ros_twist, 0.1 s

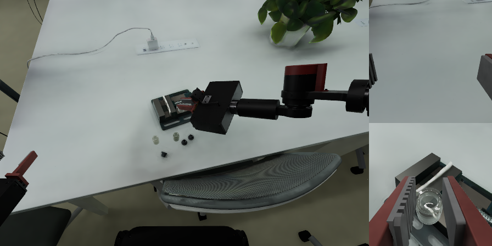R 569 5 107, 42 77 -49, 89 -44 8, 18. L 390 401 133, 93 -1 -37, -1 -100 -1, 70. Camera 249 14 533, 51 -2 -86, 0 -100 2

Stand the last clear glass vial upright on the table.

right_twist: {linear: {x: -0.024, y: -0.029, z: -0.028}, angular: {x: 0.00, y: 0.00, z: 0.20}}
right_gripper: {position: 0.013}
left_twist: {linear: {x: 0.000, y: 0.000, z: 0.000}, angular: {x: 0.00, y: 0.00, z: 0.00}}
left_gripper: {position: 0.070}
